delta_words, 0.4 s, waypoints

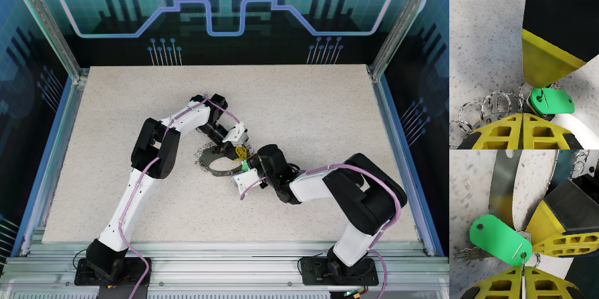R 82 917 491, -36 64 68, -41 -76 50, 3. L 53 935 517, 72 53 -45, -48 -9 -87, 2. Camera 953, -1 86 50, 100 1 0

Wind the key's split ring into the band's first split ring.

R right 5 down 15 near 10 tipnear 4 ccw 1 tipright 2 close 3 L up 4 near 10 tipnear 8 ccw 3 tipleft 2 close 2
